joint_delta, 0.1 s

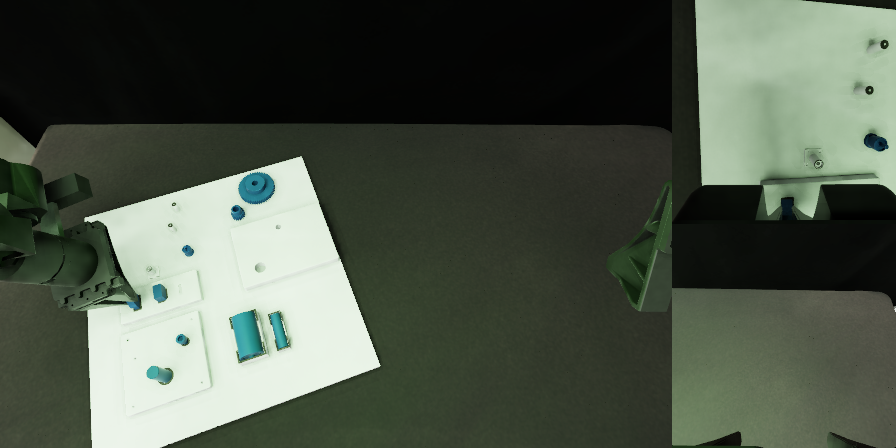R joints 0 73 72 -42 0 0, 336 -252 232, 73 -1 -68, -1 -100 1, 74. L joints 19 113 79 -42 8 -4, 365 347 34, 28 -4 -96, 35 -93 14, 7. Camera 201 32 567, 47 3 -88, 1 -100 -2

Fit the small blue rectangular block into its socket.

L466448420586428491493
